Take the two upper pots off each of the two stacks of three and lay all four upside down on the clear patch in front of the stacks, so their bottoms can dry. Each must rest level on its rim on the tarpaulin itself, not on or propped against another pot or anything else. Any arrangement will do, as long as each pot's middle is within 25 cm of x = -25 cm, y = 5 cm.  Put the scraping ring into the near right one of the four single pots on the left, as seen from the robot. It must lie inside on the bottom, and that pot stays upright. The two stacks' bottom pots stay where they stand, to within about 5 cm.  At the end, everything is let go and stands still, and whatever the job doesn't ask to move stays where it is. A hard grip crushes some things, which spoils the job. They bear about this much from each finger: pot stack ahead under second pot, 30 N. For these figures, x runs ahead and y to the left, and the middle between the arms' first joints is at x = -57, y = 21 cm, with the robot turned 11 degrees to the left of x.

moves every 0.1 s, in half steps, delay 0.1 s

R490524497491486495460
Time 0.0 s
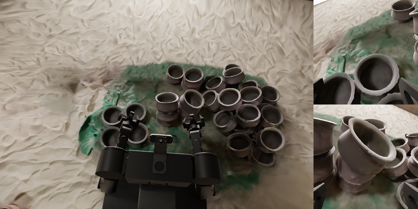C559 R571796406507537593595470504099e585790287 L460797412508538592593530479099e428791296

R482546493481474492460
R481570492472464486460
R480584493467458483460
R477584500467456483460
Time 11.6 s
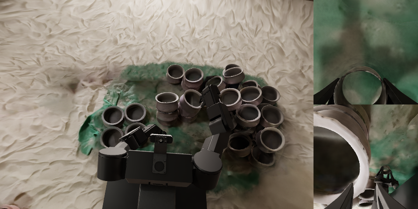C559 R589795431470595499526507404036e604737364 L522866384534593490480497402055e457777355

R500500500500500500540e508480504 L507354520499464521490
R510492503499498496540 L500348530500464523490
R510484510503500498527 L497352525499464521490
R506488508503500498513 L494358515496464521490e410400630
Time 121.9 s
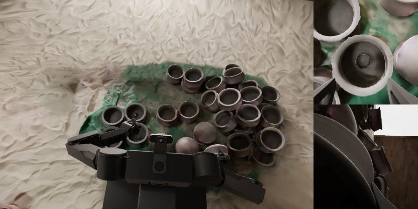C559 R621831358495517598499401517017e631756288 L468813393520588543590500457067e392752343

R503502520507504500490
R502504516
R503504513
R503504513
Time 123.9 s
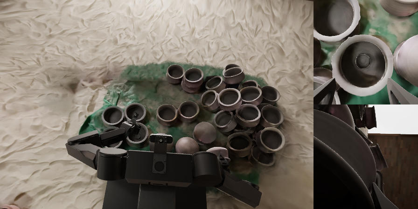C559 R621832350497510599498400510019e627760285 L468813393520588543590500457067e392752343

R489524450494500502508e484512467
R487526447493500500500e486510463
R489526443491500502500
R489530443491498502500
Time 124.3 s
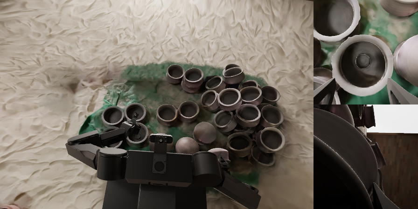C559 R621832347497508600499400508020e626761281 L468813393520588543590500457067e392752343

R489530440491500502500
R492532438488502501500
R491532436487500500508
R492534433487500500500e484508457
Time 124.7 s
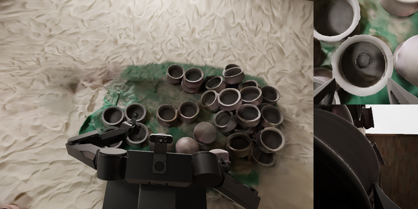C559 R621831343497507600499400507022e625762279 L468813393520588543590500457067e392752343

R490534442488500501500e483508458
R490534442488504501500
R489534443486500501508
R489536440486500501500
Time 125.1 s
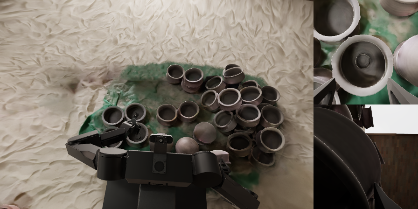C559 R621831340497506600499400506023e624762276 L468813393520588543590500457067e392752343

R489536440486500501500
R489536443487500503500
R486536443487500503500e481510462
R487536447487500500500e480508460
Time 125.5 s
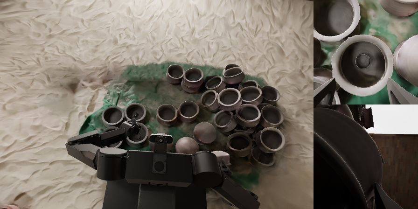C559 R622832337497506600499400506025e624762274 L468813393520588543590500457067e392752343

R488534451487502503500
R487534457487500503508
R487534460487500503500
R484534459487500503500
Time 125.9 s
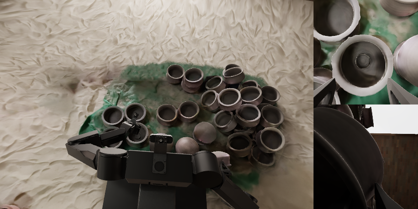C559 R622832336497506600498400506025e622762271 L468813393520588543590500457067e392752343

R485534461487500503500
R485534461487500503500
R485534461487500503500
R485534461487500503500
R485532454487500503500
R484530447487500503500
R485528441487500503500
R484526444487500503500
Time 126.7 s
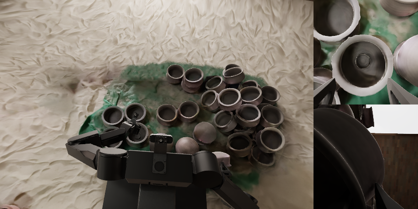C559 R622832334497507600498400507026e622762270 L468813393520588543590500457067e392752343

R486524445488500501500
R486524445491500502508e481502459
R485522451491498502500e480504460
R488520451491502502500
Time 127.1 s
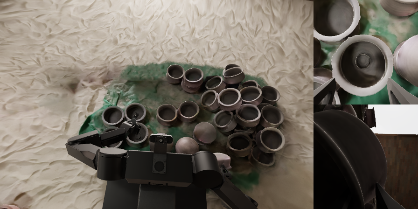C559 R622833329497509600499400509028e622762267 L468813393520588543590500457067e392752343

R491518459491500502500
R492516460493500500500
R493518458493500500500
R492518453493500500500e480504467
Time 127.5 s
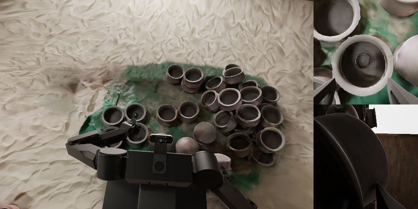C559 R621833327496510599499400510028e620762265 L468813393520588543590500457067e392752343

R493516452493502500500e479504463
R495516458493504500500
R500512467493502500508
R501512472
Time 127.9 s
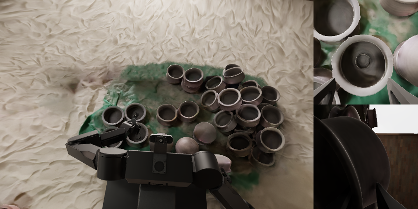C559 R620834324497510599500401510029e618763261 L468813393520588543590500457067e392752343

R499512473
R500512474
R500512474
R499508478
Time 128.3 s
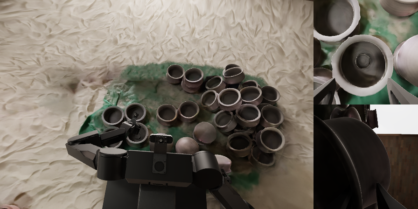C559 R620835323496511599500401511030e618762261 L468813393520588543590500457067e392752343

R498508484
R498508484
R496506485
R499506488
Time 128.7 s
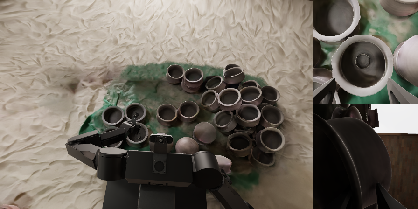C559 R620835322497512599500401512030e618762261 L468813393520588543590500457067e392752343

R500504493
hold
hold
R500504493
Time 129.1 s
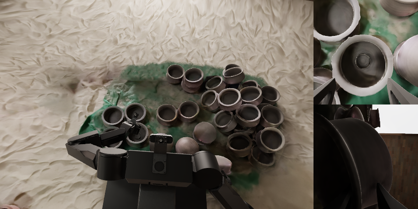C559 R620836320497513599499401513030e617762260 L468813393520588543590500457067e392752343

R499508483
R500512477
R503512478502500499508
R504512479
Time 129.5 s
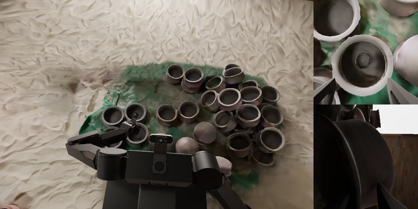C559 R620837316496513599500401513031e615764259 L468813393520588543590500457067e392752343

R506510488e475514484
R504504499e478512484
R508500504504506499500
R505500504
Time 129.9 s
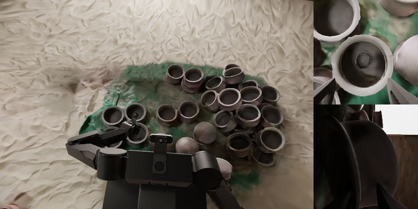C559 R620841311496514599499401514030e611767256 L468813393520588543590500457067e392752343

R505500504
R506500505506502498500
R507498512506502498500
R511490521509502498500e489508499
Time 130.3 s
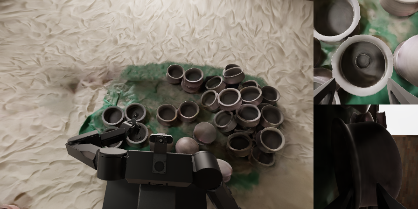C559 R619844307495518598500402518030e609768255 L468813393520588543590500457067e392752343

R512484529510502497500e492506499
R510482530510504497500
R503484530509500498500
R505484529509500498500
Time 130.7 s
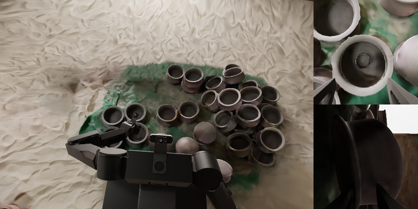C559 R620844306497517598500402517029e607768254 L468813393520588543590500457067e392752343

R504486528509500498500
R505488524509500498500
R503490520507500500500
R505494519
